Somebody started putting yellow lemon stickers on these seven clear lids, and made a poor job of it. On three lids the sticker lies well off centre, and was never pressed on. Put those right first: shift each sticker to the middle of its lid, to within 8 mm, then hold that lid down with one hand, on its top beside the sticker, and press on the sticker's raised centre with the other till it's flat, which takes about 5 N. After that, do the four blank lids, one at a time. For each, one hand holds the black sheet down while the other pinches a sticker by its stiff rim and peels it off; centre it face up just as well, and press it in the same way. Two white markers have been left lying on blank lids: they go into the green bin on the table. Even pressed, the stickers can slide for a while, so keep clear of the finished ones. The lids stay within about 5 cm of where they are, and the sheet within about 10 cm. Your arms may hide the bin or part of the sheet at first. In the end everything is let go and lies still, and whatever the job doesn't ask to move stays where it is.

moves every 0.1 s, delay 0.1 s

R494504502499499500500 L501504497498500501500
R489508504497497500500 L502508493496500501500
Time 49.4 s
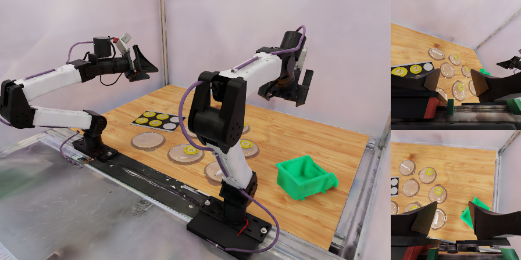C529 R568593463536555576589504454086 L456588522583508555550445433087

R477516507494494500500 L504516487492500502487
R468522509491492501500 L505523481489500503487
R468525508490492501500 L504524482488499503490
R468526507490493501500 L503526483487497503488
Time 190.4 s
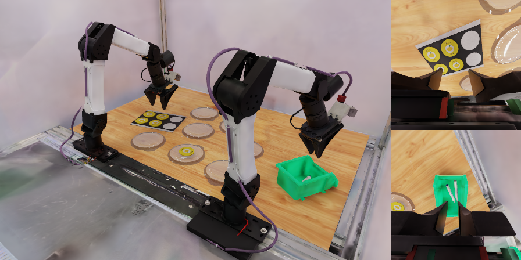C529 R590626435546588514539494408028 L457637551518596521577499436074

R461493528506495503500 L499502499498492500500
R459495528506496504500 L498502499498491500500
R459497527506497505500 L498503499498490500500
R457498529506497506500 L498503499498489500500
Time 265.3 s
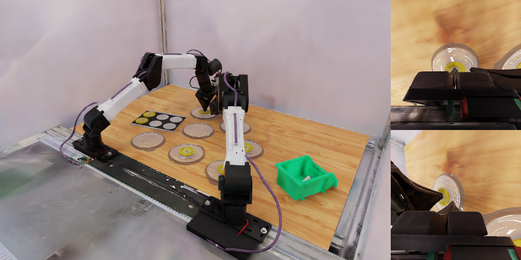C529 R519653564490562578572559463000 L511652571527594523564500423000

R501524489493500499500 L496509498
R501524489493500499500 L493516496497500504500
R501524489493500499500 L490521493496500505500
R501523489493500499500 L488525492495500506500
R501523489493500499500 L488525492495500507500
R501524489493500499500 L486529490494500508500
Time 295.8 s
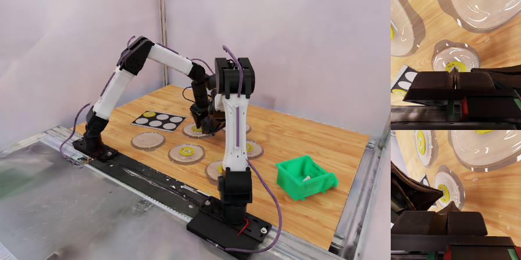C529 R508653518490566574555566449000 L503652528521597511545500411000

R496464521514501503500 L519462508506500488500
R496464520513501503500 L514467505505500490500
R496466518512501502500 L511473503504500492500
R497470515510501502500 L509475503504500493500
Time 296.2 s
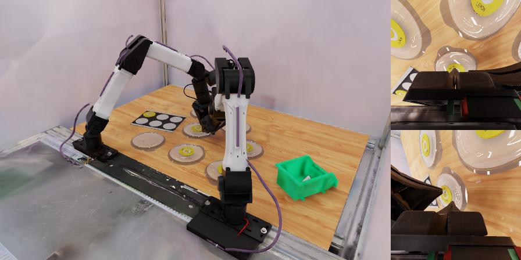C529 R507651520490564576554568451000 L506648529527595513546500411000

R497472513510500502500 L509475503503500493500
R498473513509501502500 L509477502503500493500
R498473512509501502500 L507483501502500495500
R496470512508500501500 L500488503501499498514
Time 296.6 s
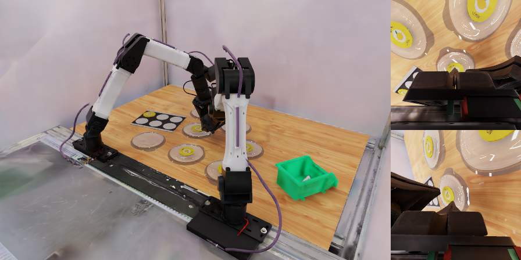C529 R507650521490562578554569452000 L508643530531594515546499411000

R493469511507499500500 L492493506500499501506
R484472514505496498500 L477496512499498503511
R477480514502494496500 L464496518498498504500
R476490511499493494500 L458498519498498505506
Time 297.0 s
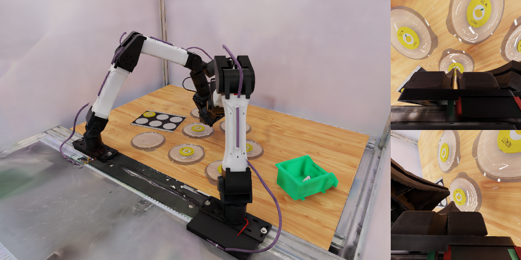C529 R504641526488555583554573459000 L507639533534592517546499411008

R474502509496492492500 L452506518496498508512
R475514508494492490500 L451513514495499509511
R474522509493491489500 L449517512494500510509
R473527508492491489500 L447518512493500510512
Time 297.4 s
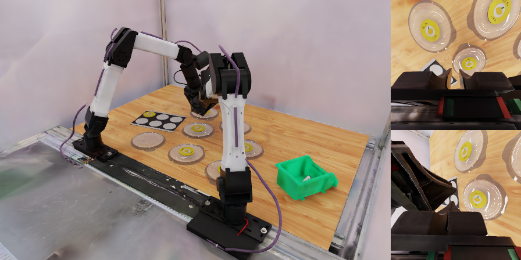C529 R495633533484551584560573467000 L497636542533592520551501414022

R473527508492490488500 L448514513493500509512
R474524509493491488500 L450513512493501508508
R473523510493491488500 L449513510493501508512
R473524509493491488500 L449514509493501508511
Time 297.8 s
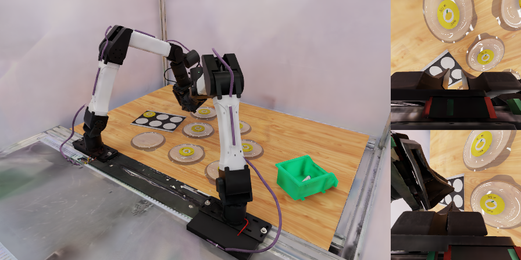C529 R484633538480553582567568472000 L484636550528594520554502416035

R474526508493490488500 L449514509492501508509
R475527508492490487500 L450514509492501508512
R475527508492490487500 L450514509492501508512
R475527508493490487500 L451515507492501508508
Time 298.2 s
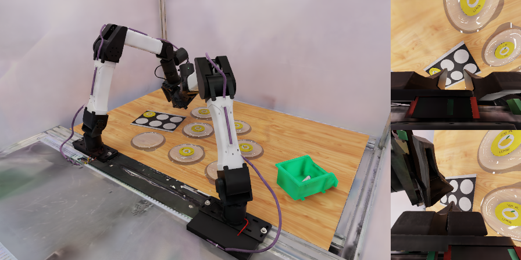C529 R474633544476554580574564479000 L471636558524595520556504417051

R474529507493490487500 L451515506491501508512
R474531506492490487500 L451516506491501507511
R475532507492490487500 L452517506491501507509
R486532501492493488500 L465516499491502506500
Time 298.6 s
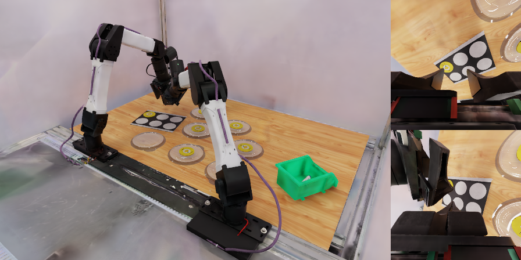C529 R464633550473555579580558487000 L457636566519596520558505419065

R491538498492494489500 L472523495491502505508
R495541496491495490500 L479529492491503504508
R494539500493495491500 L480533493490502504506
R494539499493496491500 L480534494491501504500
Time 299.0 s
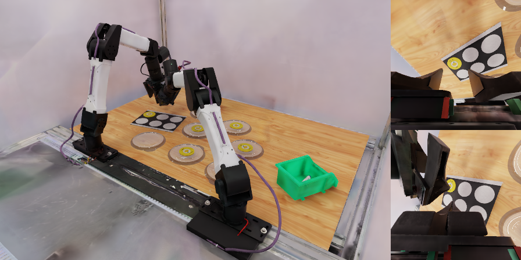C529 R459636553471558576584554491000 L450637569517597519558506419073

R495537496493496492500 L482533496491500503500
R497532495494497493500 L487533493491501503500
R500530495495497493500 L491534490491502503500
R502530495495498494500 L493534488491502503500
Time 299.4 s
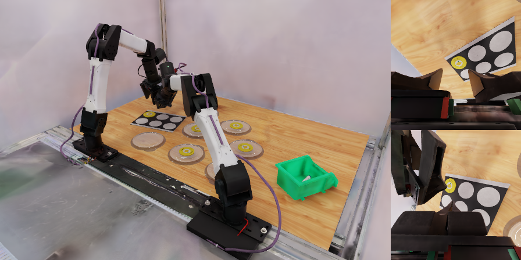C529 R456640554471560574586551492000 L446640572516597520559507419073

R503530496495498494500 L493535487491501503500
R502531496495498495500 L493535488491501503500
R502531495495498495500 L492535488491500503500
R502530495495498495500 L493532488491500502500
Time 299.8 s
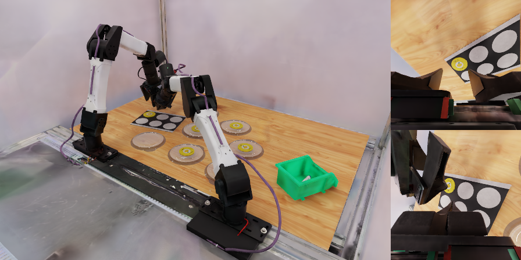C529 R455642554471561574586550493000 L445643572515597519558507419073

R502526495496499495500 L493529487491500502500
R502525495496499496500 L494526487491500502500
R502523495496499496500 L495525486491501502500
R503523495496499496500 L495525485491501502500
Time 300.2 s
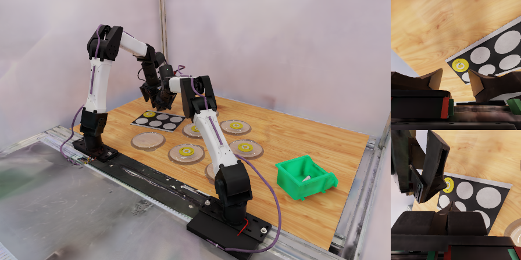C529 R455643554471561574587549493000 L445644573515597520559507419073

R503523495496499496500 L495525485491501503500
R503522495496499496500 L495523486491501502500
R502518495496499497500 L496514491494500502500
R502512496497499498500 L498504495497500500500
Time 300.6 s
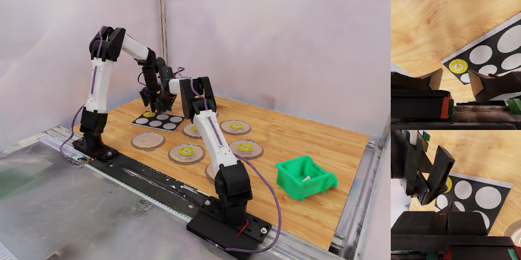C529 R456646554472563573588547493000 L444650570513598513558503418073

R501505497 L499498498
L499497498
R500498500 L499498498
R500497500 L499498498
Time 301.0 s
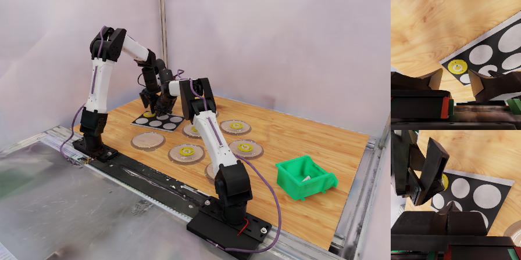C529 R456649553473565571589546492000 L444651569514598512558502418073

R500497500 L499498499
R500497500 L500497499
R500497500 L500497500
R500497500 L500497501
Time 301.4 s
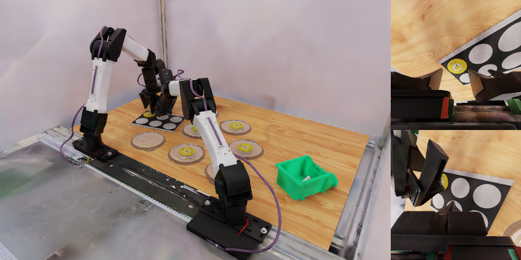C529 R456649553473565571589545492000 L443651569513599511558501418073

R500497500 L500497501
R500497501 L501497501
R499497500 L501497501
R499497500 L501497501
R499497500 L501498501
R500498500 L500498501
R500498500
R500498500
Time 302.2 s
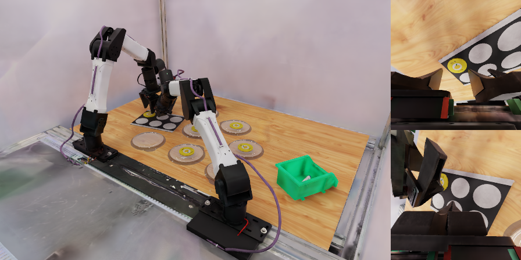C529 R456650552473565571589545492000 L443650569513598511558501418073

R499496501
R500499501 L500505499499500501500
R501503500500500500500 L501509498498500502500
R502508499 L500513496496500502500
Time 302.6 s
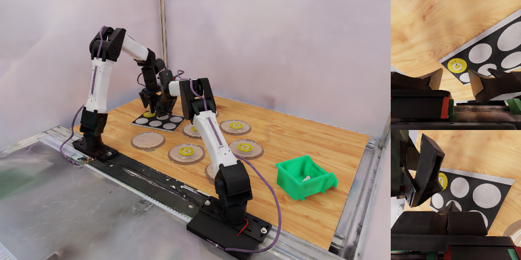C529 R456650552473566570589545492000 L443650569514598511558501418073

R502510500499501500500 L499518495495500503500
R501510500499501500500 L497522495494500503500
R501507502500501500500 L497525493493500504500
R502513499498500499500 L497524493493500504500
